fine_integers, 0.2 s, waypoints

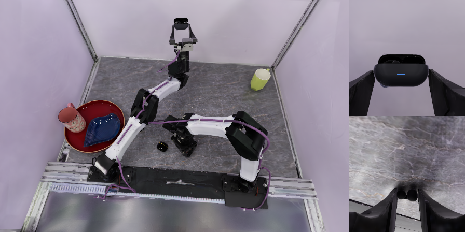R 129 -42 13, 1 0 -100, 62 -79 0, 26. L 607 23 349, 65 10 75, 13 -99 2, 68. Camera -191 6 919, 50 3 -87, 7 -100 1
12892,-4167,1328,29673,10296,94,2565,60721,2311,34861,-10581,-942,-28293,6796

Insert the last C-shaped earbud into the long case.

12919,-4566,2728,31440,3100,260,0,60718,2314,34864,-10627,-722,-28252,2748
